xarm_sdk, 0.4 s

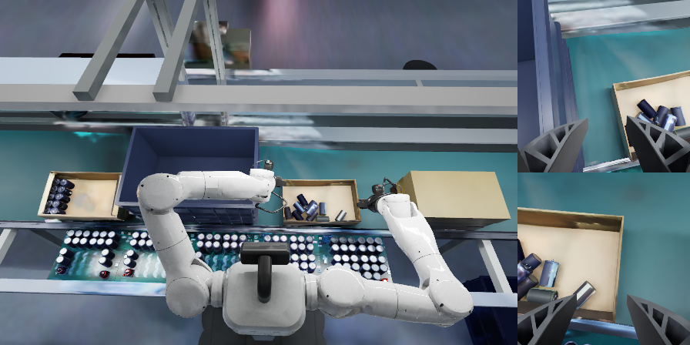R 421 -441 256, 55 10 -83, 14 -99 -2, 46. L 457 -20 381, 59 -14 -80, -19 -98 4, 46. Camera -155 -3 1369, 55 3 -84, 3 -100 -2
right.set_servo_cartesian([420.7, -440.9, 256.3, -178.4, -34.1, 7.4])
right.set_gripper_position(432)
left.set_servo_cartesian([457.1, -19.7, 380.7, 177.3, -37.0, -9.4])
left.set_gripper_position(435)

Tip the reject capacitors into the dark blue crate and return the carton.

right.set_servo_cartesian([428.4, -444.1, 246.8, -178.6, -33.0, 6.7])
right.set_gripper_position(427)
left.set_servo_cartesian([458.7, -41.8, 366.8, 178.3, -34.9, -8.4])
left.set_gripper_position(421)
